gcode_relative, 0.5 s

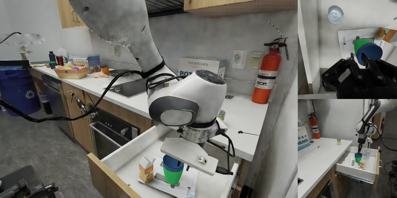R 543 -222 133, 15 17 -97, -20 97 14, 28. Camera 162 -385 537, 71 61 -37, 65 -76 0

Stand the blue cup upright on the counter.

G91 G1 X0.2 Y0.0 Z0.4
